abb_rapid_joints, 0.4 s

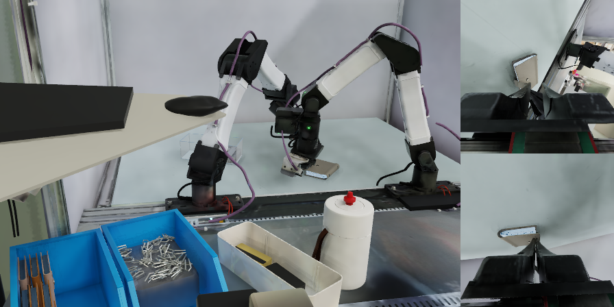R joints 71 107 65 -46 19 -70, 185 -36 32, 32 -7 -94, 61 78 15, 0. L joints -42 123 87 -37 48 -11, 224 -69 68, -35 -69 -63, -45 -47 76, 23. Camera -1033 393 534, 93 -14 -35, -15 -99 0
T_ROB_R: MoveAbsJ [71.0,107.1,64.7,-45.7,18.9,-69.9], vmax, fine, tool0;
T_ROB_R: g_MoveTo 0.0;
T_ROB_L: MoveAbsJ [-41.7,123.0,86.7,-37.4,48.4,-11.1], vmax, fine, tool0;
T_ROB_L: g_MoveTo 23.4;

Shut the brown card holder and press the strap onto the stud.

T_ROB_R: MoveAbsJ [70.7,109.6,64.6,-45.1,15.9,-70.2], vmax, fine, tool0;
T_ROB_L: MoveAbsJ [-40.8,123.7,84.4,-37.1,44.1,-9.9], vmax, fine, tool0;
T_ROB_L: g_MoveTo 22.6;
